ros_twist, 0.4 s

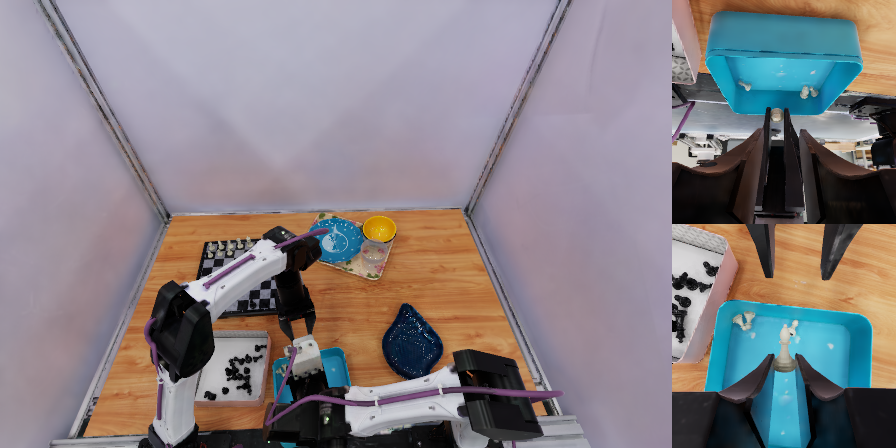R 129 32 109, 82 21 -54, 27 -96 3, 18. L 204 45 148, -32 -11 -94, 25 -97 2, 32. Camera -108 -16 886, 67 -4 -74, -4 -100 1

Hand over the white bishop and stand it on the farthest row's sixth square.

right_twist: {linear: {x: -0.002, y: 0.001, z: 0.000}, angular: {x: 0.00, y: -0.01, z: 0.01}}
right_gripper: {position: 0.012}
left_twist: {linear: {x: 0.003, y: -0.001, z: 0.002}, angular: {x: 0.00, y: 0.00, z: -0.01}}
left_gripper: {position: 0.032}
